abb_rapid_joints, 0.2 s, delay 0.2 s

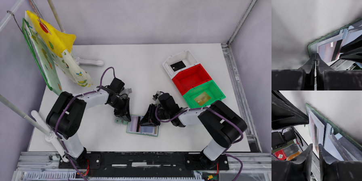R joints 39 97 31 22 -34 61, 187 4 30, 11 81 -57, -8 -56 -82, 12. L joints -29 103 55 -30 31 -23, 216 70 15, -9 -54 -84, -13 -83 54, 0. Camera -134 2 972, 48 3 -88, 1 -100 -3
T_ROB_R: MoveAbsJ [39.2,96.9,31.3,21.7,-33.5,61.4], vmax, fine, tool0;
T_ROB_R: g_MoveTo 12.0;
T_ROB_L: MoveAbsJ [-29.0,103.2,54.9,-29.5,30.5,-23.4], vmax, fine, tool0;
T_ROB_L: g_MoveTo 0.0;

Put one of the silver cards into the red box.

T_ROB_R: MoveAbsJ [38.6,98.1,30.0,27.7,-35.7,62.8], vmax, fine, tool0;
T_ROB_R: g_MoveTo 12.7;
